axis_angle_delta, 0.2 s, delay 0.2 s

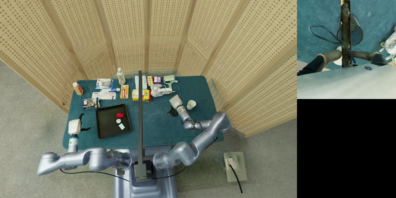R 428 -280 200, 18 -29 -94, 85 53 0, 18, tips 3 98 116, -6 119 142, -16 79 90, -33 76 77, -52 81 74. L 300 440 214, 63 -48 -61, 78 37 51, 103, tips 3 53 158, 8 145 159, 23 70 97, 37 78 83, 50 83 70. Camera -106 -13 1333, 47 -3 -88, -3 -100 2

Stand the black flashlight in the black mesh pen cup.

right position: 3.4 -3.8 1.8; rotation: -0.86 -0.51 -0.03 13.4; gripper: 0.0; thumb: 0.0 0.0 0.0
